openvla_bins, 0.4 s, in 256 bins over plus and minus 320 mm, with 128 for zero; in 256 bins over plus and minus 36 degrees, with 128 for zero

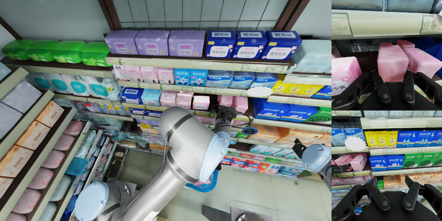R 625 140 577, 30 -51 81, 95 19 -24, 87. L 372 -37 838, 36 -61 71, 93 24 -27, 64. Camera 764, -10 -55 -83

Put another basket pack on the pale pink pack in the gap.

128 128 128 128 128 128 254 128 128 128 128 128 128 84
